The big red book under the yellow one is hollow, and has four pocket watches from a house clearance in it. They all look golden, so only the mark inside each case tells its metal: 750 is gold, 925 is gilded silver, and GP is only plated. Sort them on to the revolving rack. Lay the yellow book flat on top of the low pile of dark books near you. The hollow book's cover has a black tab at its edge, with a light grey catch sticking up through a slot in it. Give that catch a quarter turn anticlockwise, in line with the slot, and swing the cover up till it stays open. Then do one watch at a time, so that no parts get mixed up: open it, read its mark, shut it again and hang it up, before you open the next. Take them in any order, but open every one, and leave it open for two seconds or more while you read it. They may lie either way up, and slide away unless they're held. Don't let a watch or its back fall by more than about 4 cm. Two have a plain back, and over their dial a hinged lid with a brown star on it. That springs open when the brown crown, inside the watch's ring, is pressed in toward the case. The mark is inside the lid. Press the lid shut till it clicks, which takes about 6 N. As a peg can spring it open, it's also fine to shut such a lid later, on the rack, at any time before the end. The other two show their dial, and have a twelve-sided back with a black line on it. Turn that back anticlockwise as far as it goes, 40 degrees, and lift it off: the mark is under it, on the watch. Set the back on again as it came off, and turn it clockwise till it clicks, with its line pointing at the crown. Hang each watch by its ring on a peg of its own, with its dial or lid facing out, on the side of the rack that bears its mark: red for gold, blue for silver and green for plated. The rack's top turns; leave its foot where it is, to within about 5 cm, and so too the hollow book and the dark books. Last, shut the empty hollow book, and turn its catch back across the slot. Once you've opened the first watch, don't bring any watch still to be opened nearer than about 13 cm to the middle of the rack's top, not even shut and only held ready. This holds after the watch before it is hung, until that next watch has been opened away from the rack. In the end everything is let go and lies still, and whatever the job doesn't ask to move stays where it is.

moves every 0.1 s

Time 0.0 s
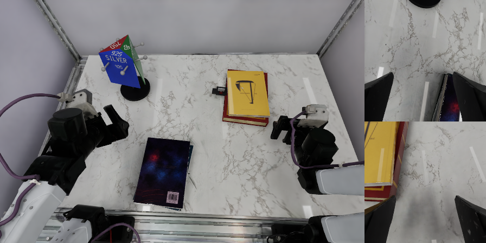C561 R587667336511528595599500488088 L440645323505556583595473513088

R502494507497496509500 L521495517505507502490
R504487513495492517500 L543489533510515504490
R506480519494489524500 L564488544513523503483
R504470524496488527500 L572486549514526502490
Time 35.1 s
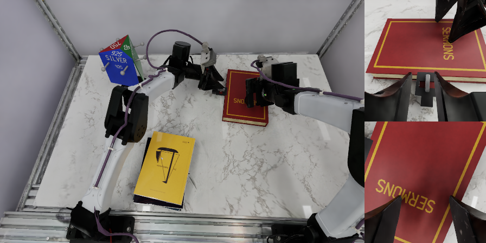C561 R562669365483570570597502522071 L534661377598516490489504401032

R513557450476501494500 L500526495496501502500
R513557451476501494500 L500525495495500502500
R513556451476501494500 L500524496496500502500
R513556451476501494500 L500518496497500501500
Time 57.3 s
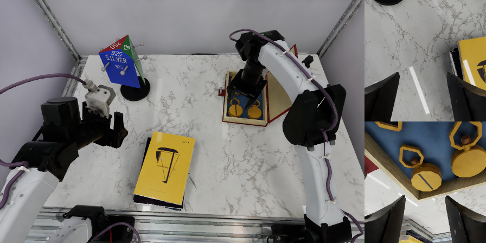C561 R546667355500600501582501442059 L444642320527565571593501464070

hold
R500502501
R501502501
R500502501
R500502501
R500502501
R501502501
R501502501
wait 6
R499509500500499500500
R499514501
R499518501501498500500
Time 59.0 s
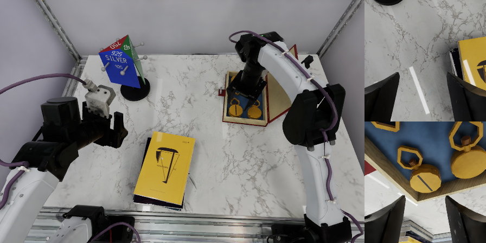C561 R546669355500600500582500442059 L444642320527565571593501464070

R499516502
R499513503
R498508504503499501500
R499507504503499501500
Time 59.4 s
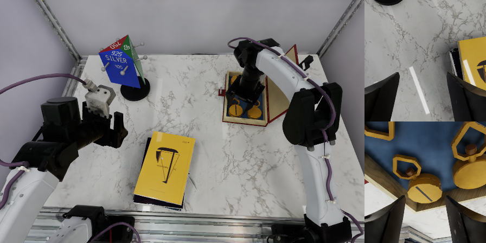C561 R546674355500600499582499442059 L444642320527565571593501464070

R499506502
R499503502
R499500501
R500497501502499500500
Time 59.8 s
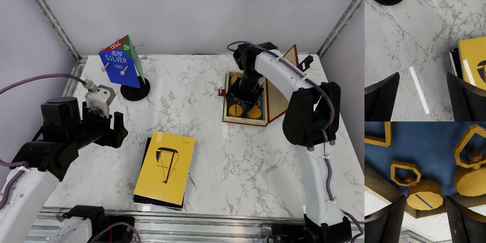C561 R546677355500600499582499442059 L444642320527565571593501464070

R500496501
R500494501
R500494501
R500493501
R500493501
R500494501
R500494501
R500494501
R500494501
R500494501
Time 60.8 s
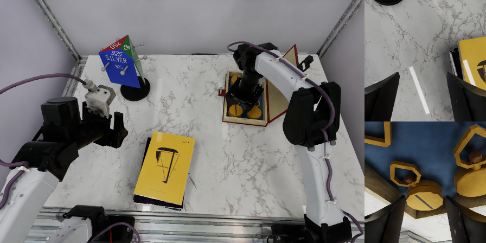C561 R546677355500600499582500443059 L444642320527565571593501464070

R500495501
R500498500
hold
hold
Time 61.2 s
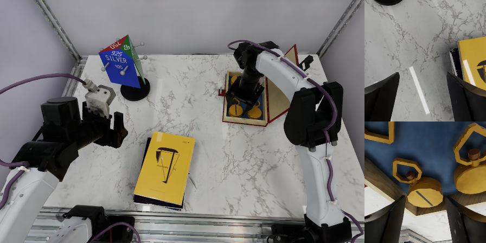C561 R546676355500600500582501443059 L444642320527565571593501464070

hold
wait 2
R500501500500499500480
R500501500500499500480
R500501500500500500484
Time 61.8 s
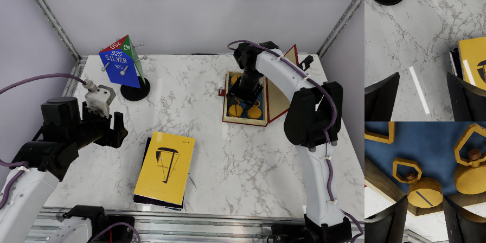C561 R546676355500600501582501443051 L444642320527565571593501464070

R500501500500500500489
R500501500499500500489
R500501500499500500489
R500492499 L524497499505514493500
R499482498 L548493498510528486500
R500474498499500500490 L564491496513538481500
